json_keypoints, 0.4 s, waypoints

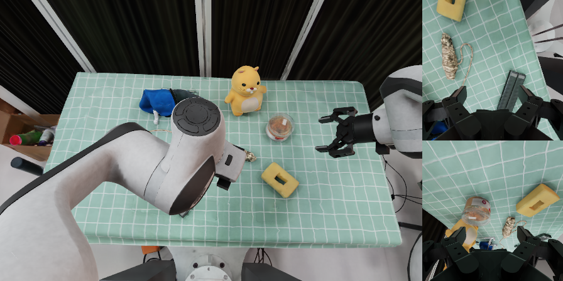R 496 -334 149, 17 62 -77, -97 22 -4, 85. L 359 9 198, -1 0 -100, -92 38 0, 85. Camera 199 -15 845, 36 1 -93, 2 -100 0
{"right": {"points": [475.3, -408.3, 240.9, 546.7, -345.2, 151.1, 444.4, -322.2, 147.2]}, "left": {"points": [359.9, 9.7, 317.8, 310.6, 29.2, 198.1, 407.6, -10.8, 197.6]}}

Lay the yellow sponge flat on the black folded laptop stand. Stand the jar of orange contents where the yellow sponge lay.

{"right": {"points": [505.2, -438.8, 93.7, 587.7, -356.1, 34.3, 488.0, -323.2, 34.4]}, "left": {"points": [387.3, -154.6, 237.2, 344.0, -124.0, 117.4, 429.2, -185.2, 116.9]}}
